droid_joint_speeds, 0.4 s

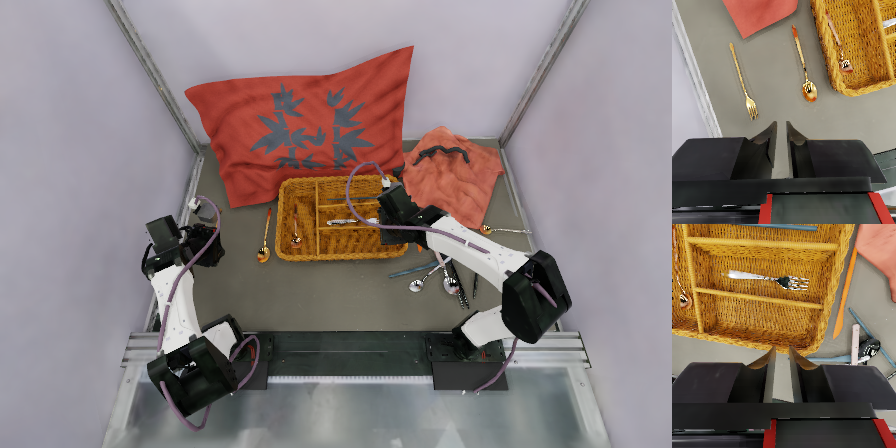R joints 37 83 59 -33 10 27, 280 -111 119, 52 19 -83, 16 -98 -12, 20. L joints 27 54 41 -41 29 33, 236 355 137, 68 -19 -71, -26 -97 1, 15. Camera -165 -2 963, 50 4 -86, 0 -100 -4

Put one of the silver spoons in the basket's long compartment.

[-0.25, -0.33, -0.25, -0.08, -0.10, -0.29, 0.77, 0.00, 0.00, 0.00, 0.00, 0.00, 0.00, 0.83]
